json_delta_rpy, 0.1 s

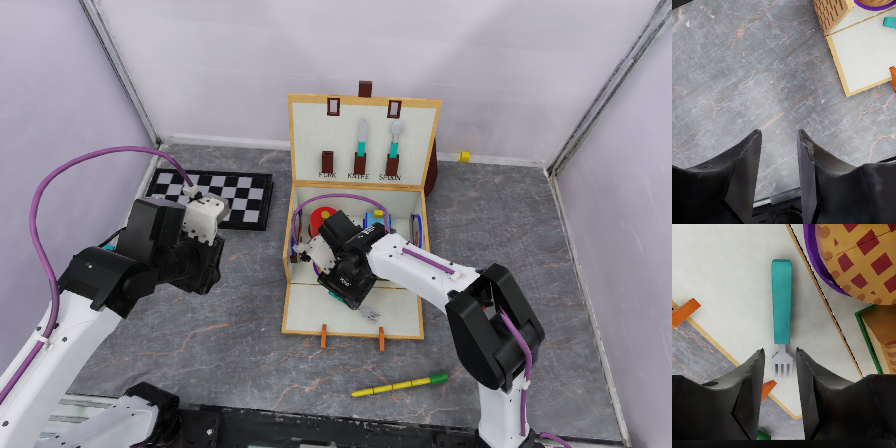R 281 -32 51, 10 20 -97, 88 -47 -1, 29. L 237 235 220, 59 -20 -78, -33 -94 -1, 30. Camera -83 -12 884, 55 3 -83, 8 -100 2

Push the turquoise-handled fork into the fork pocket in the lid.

{"right": {"position": {"x": 0.0, "y": 0.3, "z": 0.7}, "grip": 0.34}}
